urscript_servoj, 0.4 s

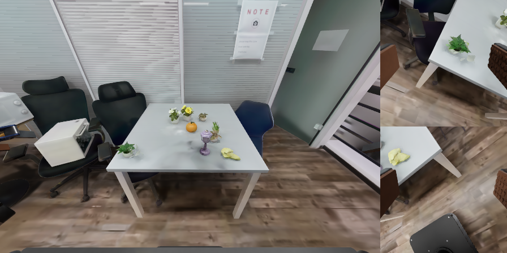R joints 99 -42 -148 -56 -144 -83, 249 -507 408, 57 -1 -82, -51 -79 -34, 75. L joints -94 -68 -145 103 -129 148, 325 530 405, 78 2 -62, 31 -88 35, 75. Torso joints 30. Base. Camera 14 -1 668, 83 0 -55, 0 -100 0
servoj([1.7200, -0.7270, -2.5774, -0.9787, -2.5166, -1.4562]) # right
rq_move(1) # right
servoj([-1.6325, -1.1831, -2.5289, 1.8028, -2.2479, 2.5857]) # left
rq_move(0) # left
set_torso([0.030])
set_base([0.000, 0.000, 0.0000])

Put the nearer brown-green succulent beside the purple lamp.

set_base([0.019, -0.008, 0.0037])
